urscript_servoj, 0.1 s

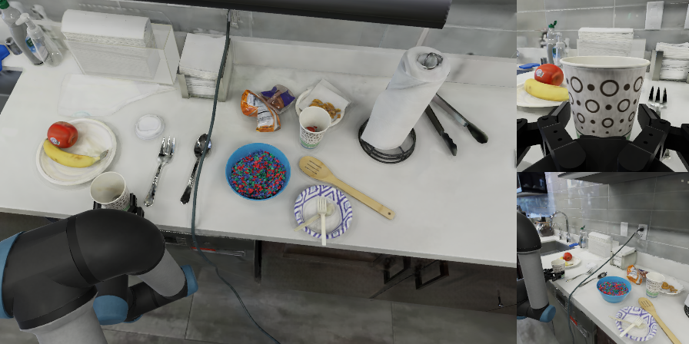R joints -158 -32 123 -268 -104 1, 527 293 56, 99 14 -6, 14 -99 0, 78. Camera 142 -74 950, 46 0 -89, 0 -100 0
servoj([-2.7601, -0.5569, 2.1469, -4.6696, -1.8114, 0.0166])
rq_move(21)

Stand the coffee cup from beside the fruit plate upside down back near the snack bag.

servoj([-2.7602, -0.4531, 2.0620, -4.8259, -1.8111, -0.0163])
